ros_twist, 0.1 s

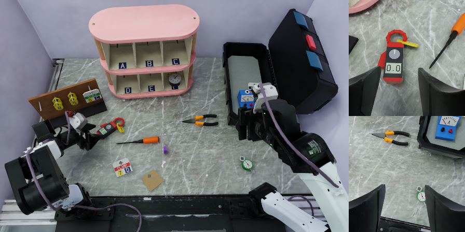R 202 -231 283, 80 16 -58, 20 -98 0, 54. L 285 287 83, 64 -71 -28, -74 -67 0, 51. Camera -185 13 961, 52 -3 -85, -2 -100 2

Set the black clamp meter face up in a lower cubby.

right_twist: {linear: {x: 0.000, y: 0.000, z: 0.000}, angular: {x: 0.00, y: 0.00, z: 0.00}}
right_gripper: {position: 0.054}
left_twist: {linear: {x: 0.006, y: 0.007, z: -0.012}, angular: {x: -0.09, y: -0.06, z: 0.01}}
left_gripper: {position: 0.052}
